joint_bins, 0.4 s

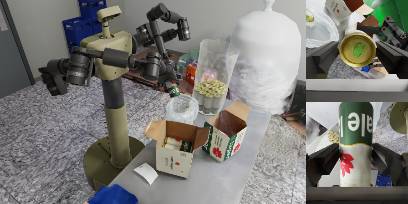R joints 18 83 145 53 -12 62 69, 451 12 400, -9 67 -73, -78 -51 -37, 56. L joints -29 91 -19 -86 97 -90 51, 415 35 446, 56 -31 -77, 43 -68 59, 66. Camera 935 -886 982, -46 68 -56, 83 56 0

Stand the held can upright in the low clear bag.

129 127 128 131 128 126 128 146 128 128 128 128 128 128 129 136
